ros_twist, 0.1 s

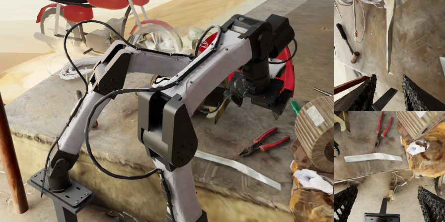R 274 -249 301, 45 2 -89, 1 -100 -2, 94. L 342 78 114, 13 61 -78, 15 -79 -60, 41. Camera -459 -501 757, 69 49 -53, 58 -82 0

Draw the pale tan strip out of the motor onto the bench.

right_twist: {linear: {x: 0.000, y: 0.000, z: 0.000}, angular: {x: 0.00, y: 0.00, z: 0.00}}
right_gripper: {position: 0.094}
left_twist: {linear: {x: 0.008, y: 0.068, z: -0.084}, angular: {x: 0.04, y: 0.05, z: 0.03}}
left_gripper: {position: 0.041}
